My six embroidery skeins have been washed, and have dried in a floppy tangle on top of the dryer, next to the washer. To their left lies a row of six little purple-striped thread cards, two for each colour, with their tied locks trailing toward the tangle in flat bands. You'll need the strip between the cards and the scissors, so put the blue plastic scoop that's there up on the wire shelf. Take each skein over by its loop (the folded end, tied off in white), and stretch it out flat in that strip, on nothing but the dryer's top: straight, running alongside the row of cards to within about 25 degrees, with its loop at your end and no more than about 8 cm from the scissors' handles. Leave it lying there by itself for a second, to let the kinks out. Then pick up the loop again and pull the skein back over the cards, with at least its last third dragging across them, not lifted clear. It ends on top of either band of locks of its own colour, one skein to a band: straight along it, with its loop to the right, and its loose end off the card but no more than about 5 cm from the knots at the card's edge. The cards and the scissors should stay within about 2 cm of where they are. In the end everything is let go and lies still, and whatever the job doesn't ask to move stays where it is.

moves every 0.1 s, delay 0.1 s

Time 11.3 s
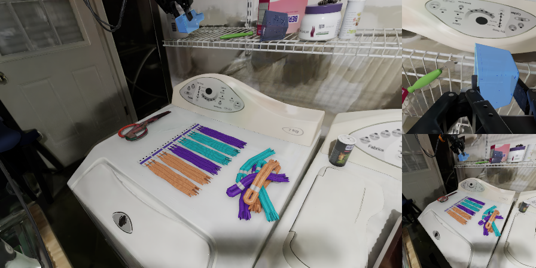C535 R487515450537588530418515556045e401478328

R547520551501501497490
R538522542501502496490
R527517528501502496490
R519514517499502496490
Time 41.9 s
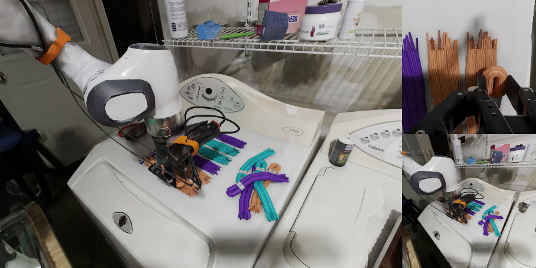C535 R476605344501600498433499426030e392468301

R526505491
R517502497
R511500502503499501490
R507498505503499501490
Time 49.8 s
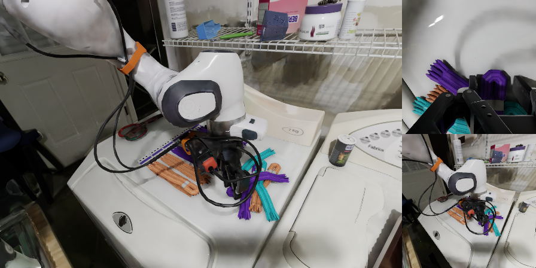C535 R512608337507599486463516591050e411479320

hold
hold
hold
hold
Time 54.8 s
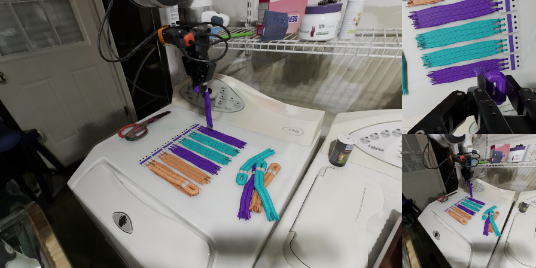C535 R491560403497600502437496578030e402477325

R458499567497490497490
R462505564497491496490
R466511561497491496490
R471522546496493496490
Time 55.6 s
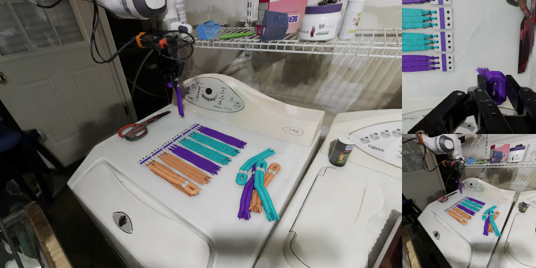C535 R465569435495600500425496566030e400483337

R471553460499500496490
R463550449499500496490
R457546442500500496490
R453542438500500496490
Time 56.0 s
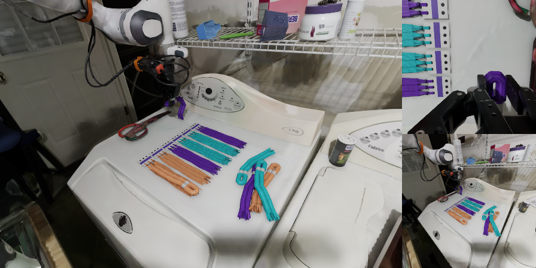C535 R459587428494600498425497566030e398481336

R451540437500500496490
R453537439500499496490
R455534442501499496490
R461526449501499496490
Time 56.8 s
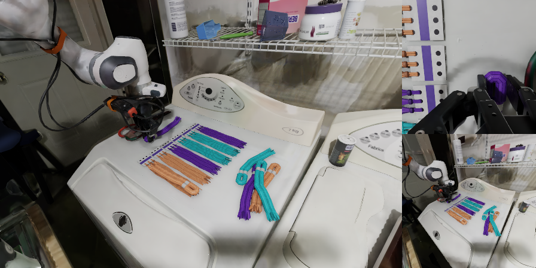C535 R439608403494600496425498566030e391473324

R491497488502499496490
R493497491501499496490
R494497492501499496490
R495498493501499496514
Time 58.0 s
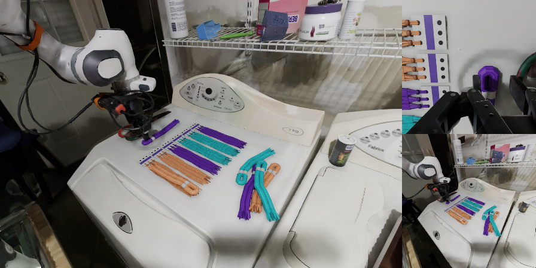C535 R437600401500600501425500566042e387469315

R500501496
R501502497
R501502497
R501501498
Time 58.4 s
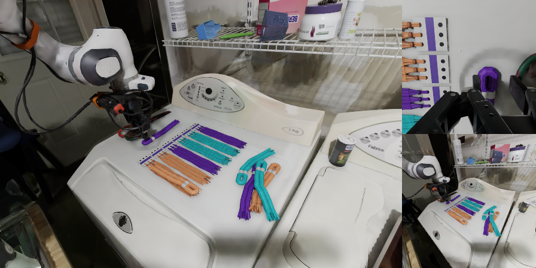C535 R436600400500600501425500566042e387469313

R501501499
hold
hold
hold
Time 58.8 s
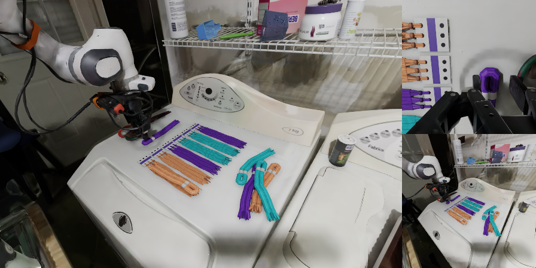C535 R437600400500600501425500566042e387469313

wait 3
R501500501
R503507504
R505513506
R507520509500501500500
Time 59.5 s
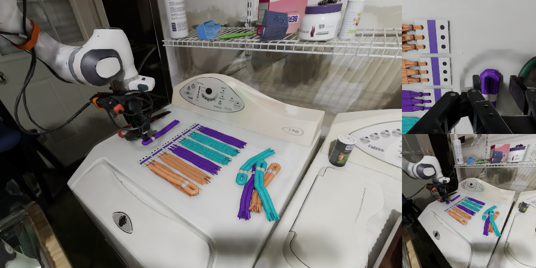C535 R436601399500600500425500566042e387469314

R509524511
R508523512
R506520511
R504515509
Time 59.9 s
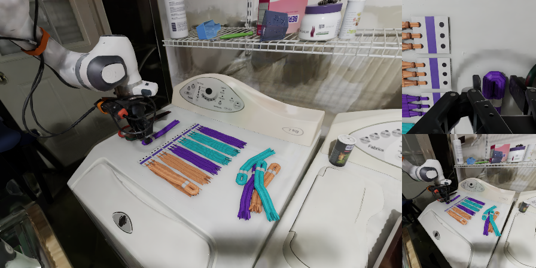C535 R438606400500600498425502566042e389470318

R503509508503501500500
R502505508503502501500
R502503508503502501500
R502502507503501501500
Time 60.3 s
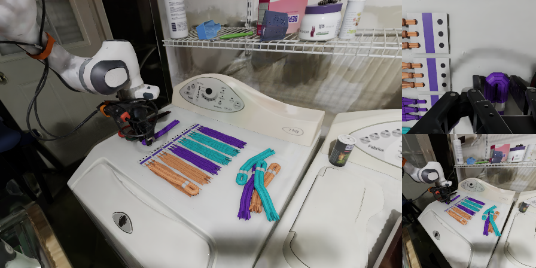C535 R438608400501600497425502566042e390471321

R501503507503501501500
R501503506503501501500
R501503506
R501503504502500501460
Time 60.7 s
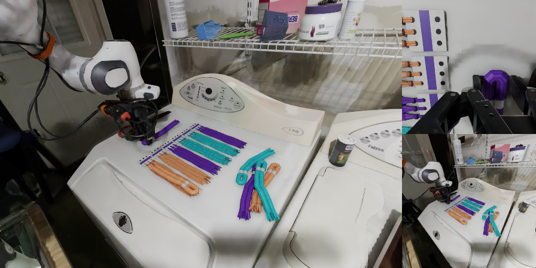C535 R438609401500600499426501567042e390472321

R500502502501499500460
R500501501501499500462
R500500500500499500470
R504490498500494500470
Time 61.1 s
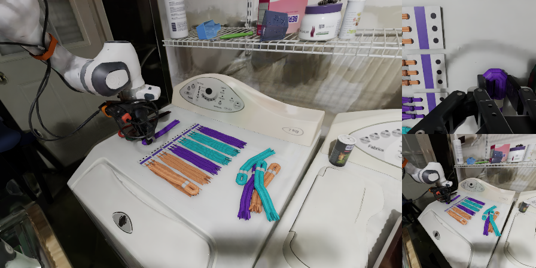C535 R439609402500600500426500567030e390472322

R508480497500488500470
R515466492500473500490
R519454487499461500490
R519456480499451501490
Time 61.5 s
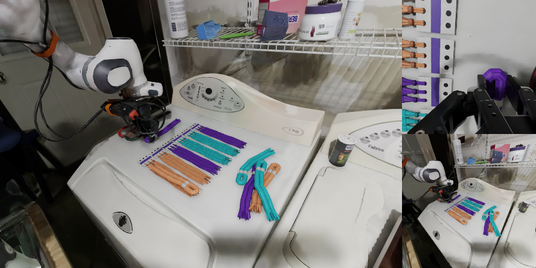C535 R442606403501600501416500554030e390471320

R517461476498446500490
R513475473498443500490
R511485472498442500490
R513492470498441499490
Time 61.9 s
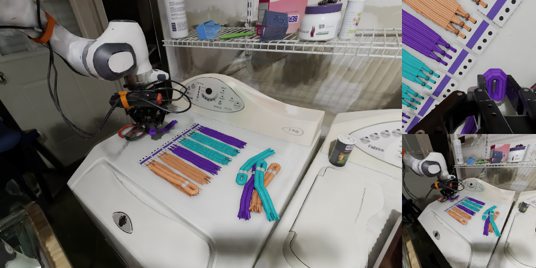C535 R449596399500600502400500503030e390470315

R515496468498441499490
R524497464498446500490
R533497462498450500490
R543498462499464500490
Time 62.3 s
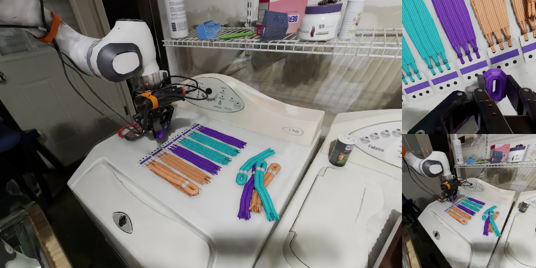C535 R456596392500600501415501447030e391469313

R550500463499475500490
R553505465499486500490
R554510468499491501490
R553516469499495501490
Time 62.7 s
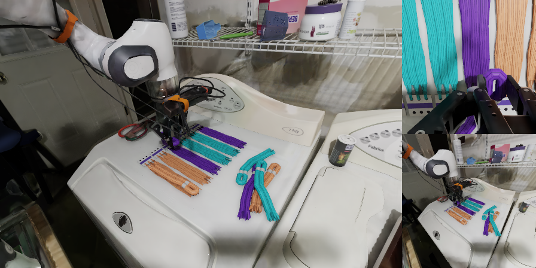C535 R471597380501600501432501427030e394470313

R553519469
R552520469
R551520470
R546516473
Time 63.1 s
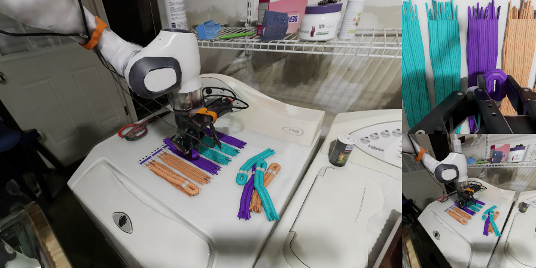C535 R486602369499600501434500425030e401473316

R541512475
R531508482
R524504487
R514501494
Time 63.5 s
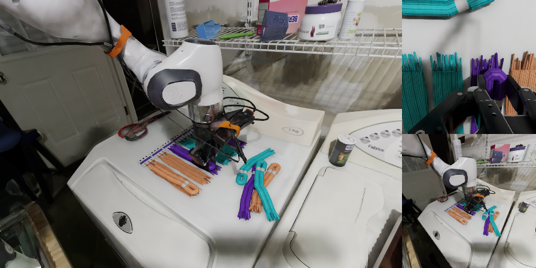C535 R498607361499600500434500425030e407476319

R507499499
R503498501
R501498502
R501498501
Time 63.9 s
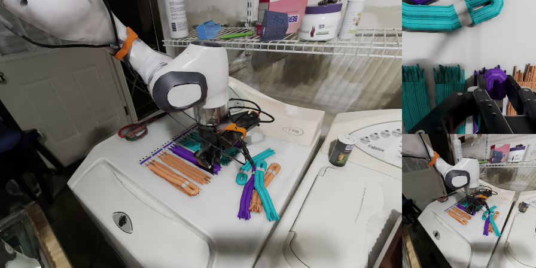C535 R500607360500600500435500424030e409477320

R500498501
hold
hold
hold
R499499500499500500514
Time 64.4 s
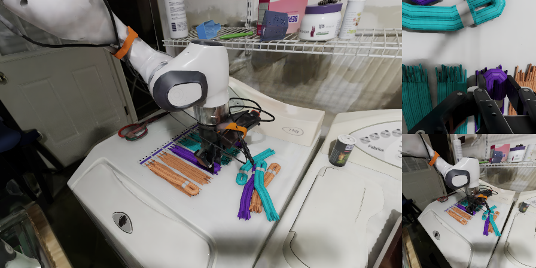C535 R501607360500600500434500424030e409477320

R499500500499500500513
R499495500499500500513
R499491499500501500506
R501481497500506500500
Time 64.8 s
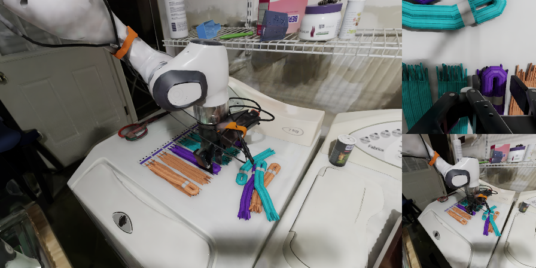C535 R501607360500600500435500424043e409477320

R503472495499511500500
R507464491499522500500
R510460488499531500500
R516466482499543499505
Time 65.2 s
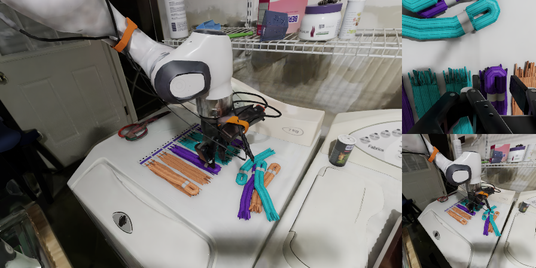C535 R503601360500600501426501433043e408477319

R521473477498553499505
R524485475498559499507
R526494475498561499500
R524501479498555499500
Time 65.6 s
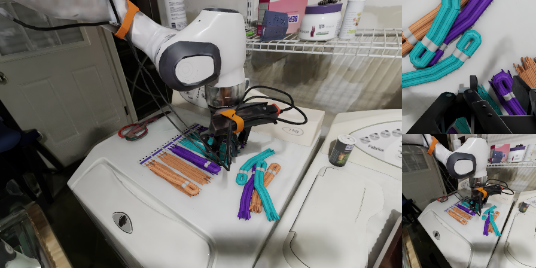C535 R510593354502600502402502478050e407476317

R522506484498549499500
R517508490499537500500
R513507494499528500500
R508505497499517500500
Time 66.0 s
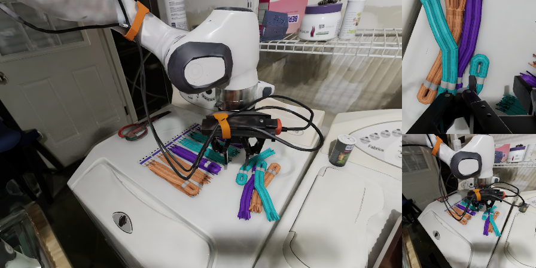C535 R516593349503600500403503524051e409477318

R504502499499510500500
R502501500499506500500
R501500500499504500500
R500501499499503501500
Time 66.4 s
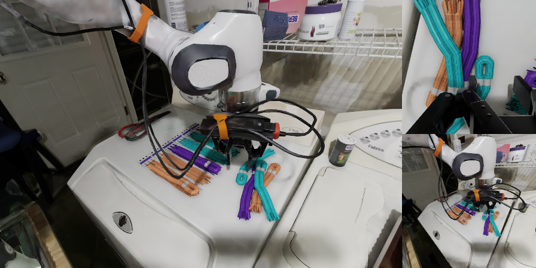C535 R518594348504600499405504532051e411478319

R500501499499503501500
hold
hold
hold
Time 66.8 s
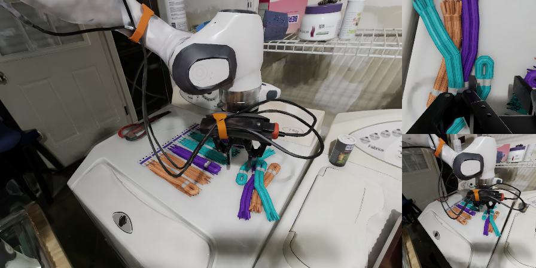C535 R518594348503600499406503535051e411478320

hold
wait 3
R492509493
R484518487500499499500
R476527481
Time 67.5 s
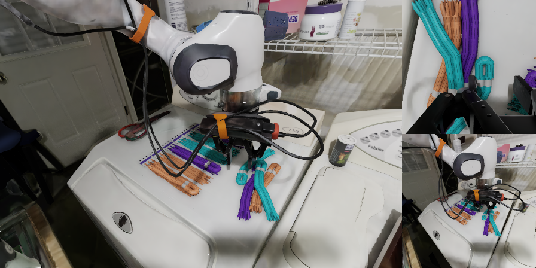C535 R517595348502600498406503535051e411479320

R472532478500498497500
R477523483500498497500
R482511490501497497500
R488501496501497497500
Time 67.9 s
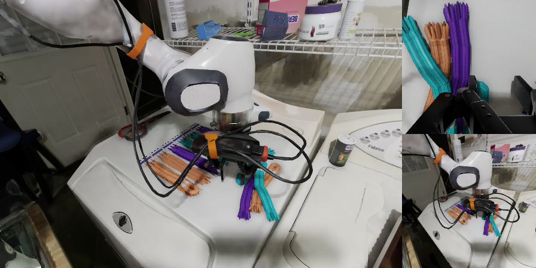C535 R512604343502600497407503537051e411479320

R492495498502497497500
R493502498502497497500
R494510498501497497500
R493514498501497498500
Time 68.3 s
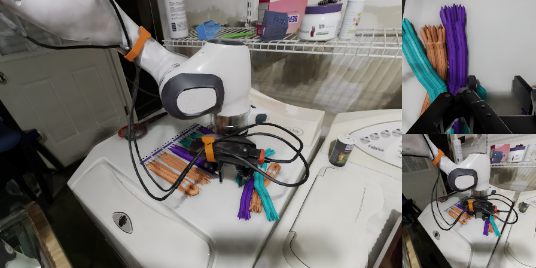C535 R511605342503600497407504536051e410478320

R494515499501497499500
R496512500501497499500
R498510501
R499508501
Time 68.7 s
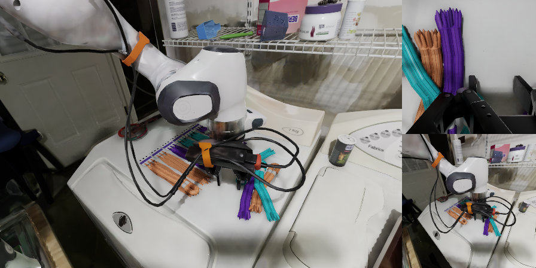C535 R510607342504600497407504535051e410478320

R499507501
R499507501
R499507501
R503506502
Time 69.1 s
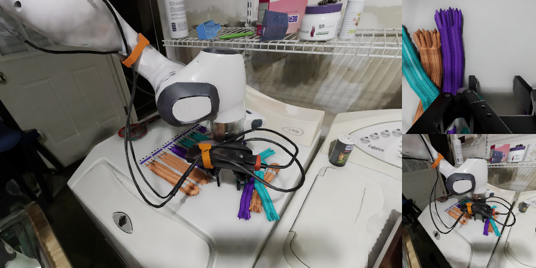C535 R510608342504600497406505534051e411478320

R507504503
R515502505
R522500508
R527499511
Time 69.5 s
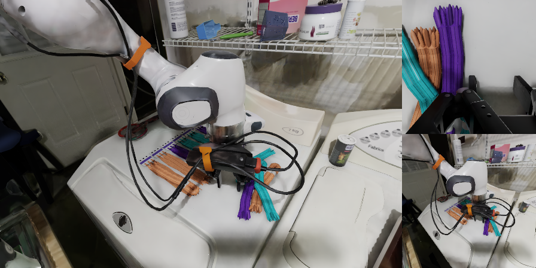C535 R511609342505600498406505534051e412479320

R528500514
R522501514
R516501514
R510501510
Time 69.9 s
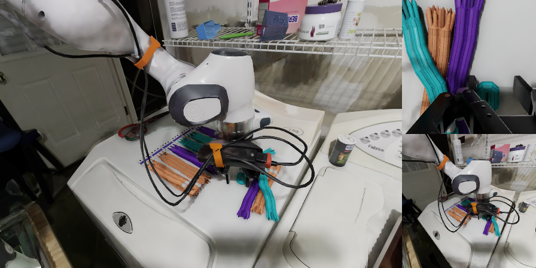C535 R517609345507600499406507534051e414482323

R506500506
R504499503
R503498502
R502498502
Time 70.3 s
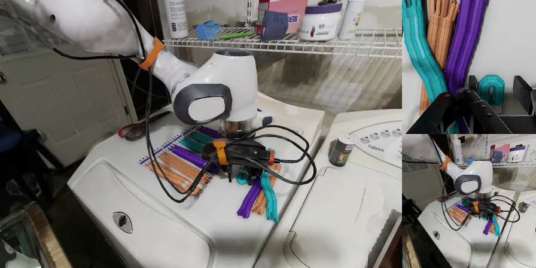C535 R519610347507600498406507533051e416483324

R502498502
R502498502
R502499502
hold
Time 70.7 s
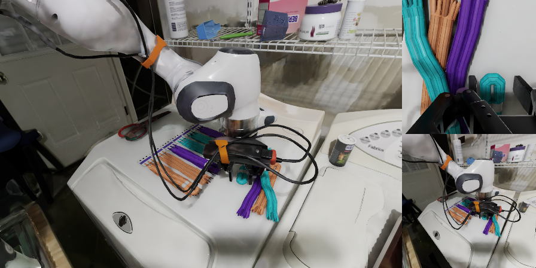C535 R519609347505600498406505534051e416483324

hold
hold
hold
hold
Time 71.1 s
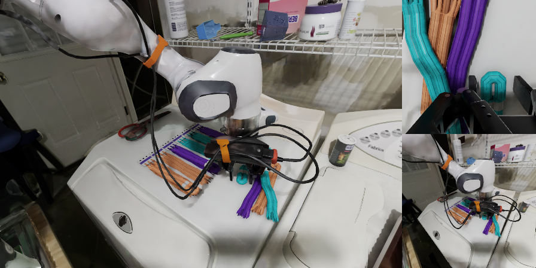C535 R519609348504600498406505534051e417484325

hold
R499500499500500500460
R499500499500500500460
R499500499500500500460
R499500500500500500462
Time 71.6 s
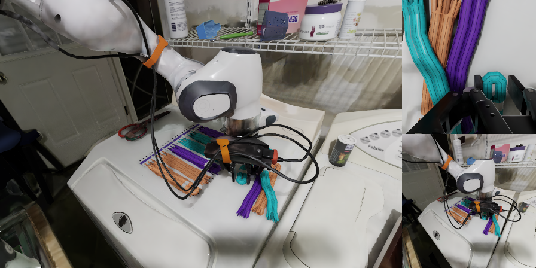C535 R519609347504600498406505534034e417484325

R499500500500500500469
R499500500500500500469
R499496501500500500469
R500491503
R501479507
R503466511
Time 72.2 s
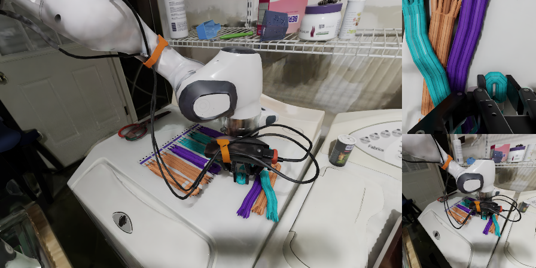C535 R519609348504600498406505534031e416484324

R504448517500500501490
R505434520
R506423521499501501490
R507418520499501501490
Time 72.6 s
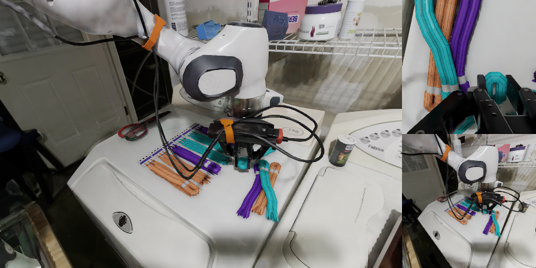C535 R521597354502600501406502533031e415482323

R508419518
R509423516497502501490
R508435513496502501490
R508446511496502500490
